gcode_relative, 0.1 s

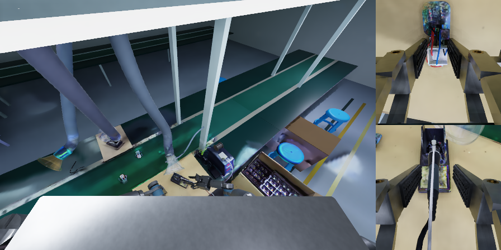R 386 -10 93, 31 64 -70, 90 -43 0, 45. L 271 186 27, 1 -1 -100, 81 -59 1, 29. Base. Camera 52 0 1134, 66 0 -75, 0 -100 0

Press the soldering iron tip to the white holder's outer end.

T1 G91 G1 X-3.3 Y1.1 Z-3.3 A0.0 B0.3 C0.1 S44.2
T2 G91 G1 X-3.4 Y-1.2 Z-1.6 A-0.1 B0.2 C-0.1 S25.8
